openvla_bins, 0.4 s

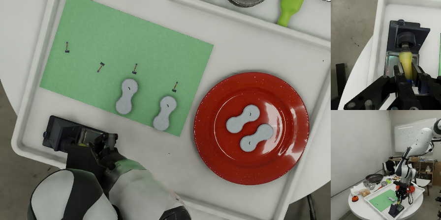R -150 87 812, -47 -23 85, 20 -97 -15, 18. Camera 855, -3 15 -99

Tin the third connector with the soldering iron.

128 128 128 129 129 129 1
